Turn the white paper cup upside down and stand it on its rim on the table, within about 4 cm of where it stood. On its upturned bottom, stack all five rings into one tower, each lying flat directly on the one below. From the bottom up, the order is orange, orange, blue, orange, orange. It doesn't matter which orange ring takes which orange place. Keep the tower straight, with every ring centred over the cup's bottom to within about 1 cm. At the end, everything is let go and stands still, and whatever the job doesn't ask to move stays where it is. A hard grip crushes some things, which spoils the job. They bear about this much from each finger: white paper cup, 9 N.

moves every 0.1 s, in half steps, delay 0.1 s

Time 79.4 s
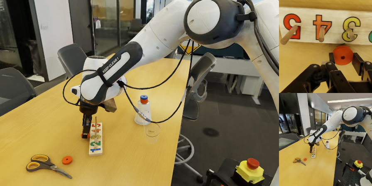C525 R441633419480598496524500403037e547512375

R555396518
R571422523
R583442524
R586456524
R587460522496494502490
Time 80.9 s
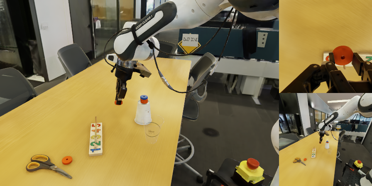C525 R476606444481598495523500403036e569494372

R580470524
R580470524
R579472526
R577474525
R559480513
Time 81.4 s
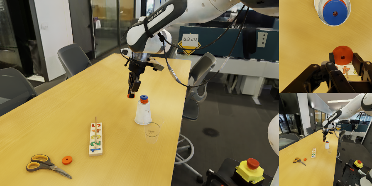C525 R490601453481598495523499403036e575491372

R551482509
R543484506
R539486505
R538486504
R528488499
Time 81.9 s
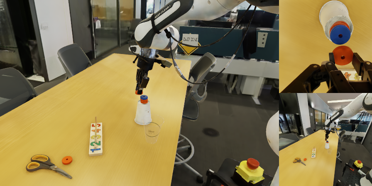C525 R499599458481598495523499403036e577490372

R522494497
R518498496
R518502496
R520506498
R520508498
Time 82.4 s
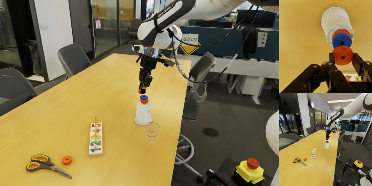C525 R502599460482598495523499403036e578490372

R518510496
R512508494
R506506492
R503504492
R502502491
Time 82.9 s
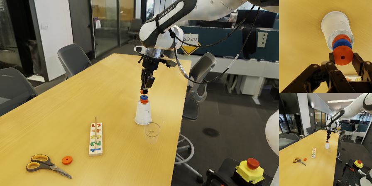C525 R505600461482598495524499403036e579490372

R502502494
hold
hold
R500496500
R500494500
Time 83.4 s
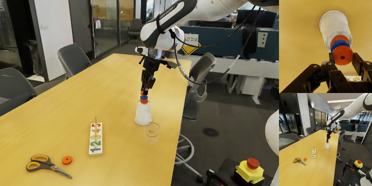C525 R505601460480598493525498403036e579490372

R498494499
R498496499
hold
hold
hold
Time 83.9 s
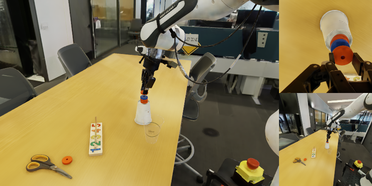C525 R505600460480598494525499403036e579490371

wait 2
R502510501
R503518502
R502520501
R500522503
R498516503
R496514505
R495510506
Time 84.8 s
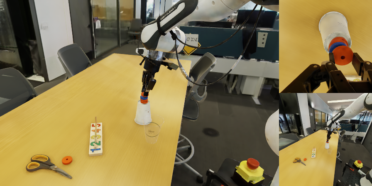C525 R506602459480598494525499403036e580490371

R497510508
R497510508
R497510508
R495508506
R497506508
R497504508500500500519
R497500508501500498519
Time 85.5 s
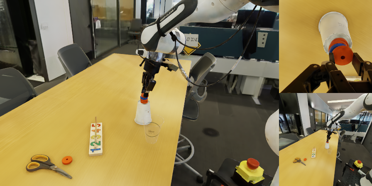C525 R506603459480598494524499403036e580490372

R498498506501500498519
R499498504501500498513
hold
hold
hold
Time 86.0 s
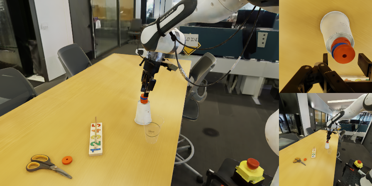C525 R505603460479598494524500403055e579490373

hold
hold
hold
hold
hold
R497478495
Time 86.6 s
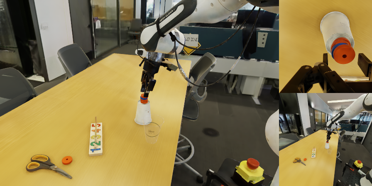C525 R505603460480598495525500403055e579490372

R492456491
R473466469500500497500
R459480445
R447498425499498494500
R444512416501498493500
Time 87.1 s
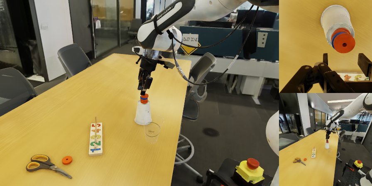C525 R498601457480598495525500403055e577490371

R447518415501498493500
R450522421502498494500
R452522425504498495500
R451524426504500495500
R450526428504500495500
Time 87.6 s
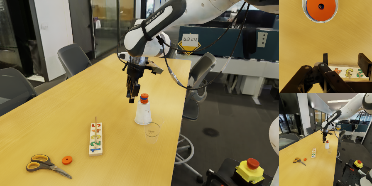C525 R487605444485599494527499404055e573490369

R447528428504500495500
R444532428504498495500
R443534430
R442536432504500498500
R443536433502500497500
